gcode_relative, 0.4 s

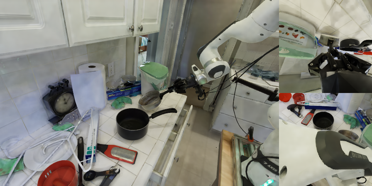R 503 -237 166, 77 33 -54, -49 85 -17, 22. Camera 315 551 585, 40 -76 -51, -86 -50 7

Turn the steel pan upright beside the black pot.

G91 G1 X-10.1 Y-6.2 Z-43.0 A-5.0 B8.0 C-2.3 S0.4
